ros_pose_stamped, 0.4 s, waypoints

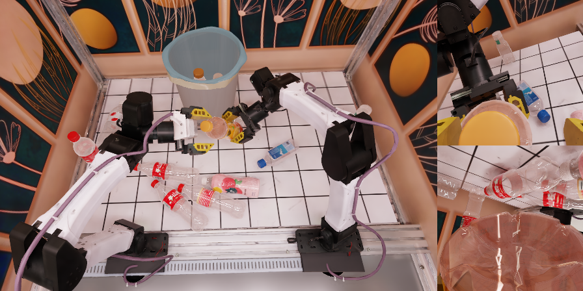R 316 0 186, -26 79 -55, -87 -44 -22, 56. L 245 58 302, 15 -96 -23, -92 -5 -38, 68. Camera -107 26 855, 49 1 -87, -2 -100 -2
right_pose: {position: {x: 0.3158, y: -0.0003, z: 0.1862}, orientation: {x: -0.777, y: 0.416, z: 0.341, w: 0.327}}
right_gripper: {position: 0.0563}
left_pose: {position: {x: 0.2454, y: 0.0582, z: 0.3024}, orientation: {x: 0.480, y: -0.620, z: 0.543, w: 0.302}}
left_gripper: {position: 0.0680}

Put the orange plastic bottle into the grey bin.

right_pose: {position: {x: 0.3159, y: -0.0002, z: 0.1844}, orientation: {x: -0.777, y: 0.417, z: 0.341, w: 0.324}}
right_gripper: {position: 0.0453}
left_pose: {position: {x: 0.2518, y: 0.0578, z: 0.3124}, orientation: {x: 0.478, y: -0.615, z: 0.557, w: 0.288}}
left_gripper: {position: 0.0450}
